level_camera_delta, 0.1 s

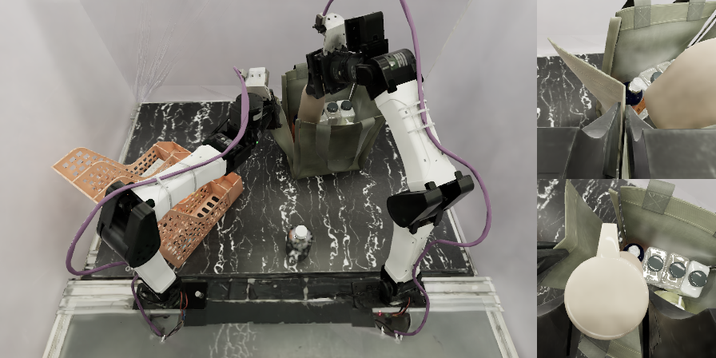R 111 493 573, -46 55 70, 84 2 54, 47. L 8 565 569, 35 16 92, 91 -27 -30, 3. Camera 846, -2 86 51, 100 2 0

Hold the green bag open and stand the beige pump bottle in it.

R501563496489503493455 L500500500500500500497
